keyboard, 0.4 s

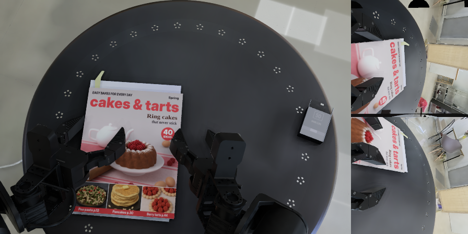R 40 915 262, -21 63 74, 96 28 4, 61. L -156 923 290, 39 54 75, 92 -19 -34, 93. Camera 941, 0 95 32, 100 0 0

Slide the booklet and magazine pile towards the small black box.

R> x1 L> d26 r1 w7 e5 x1
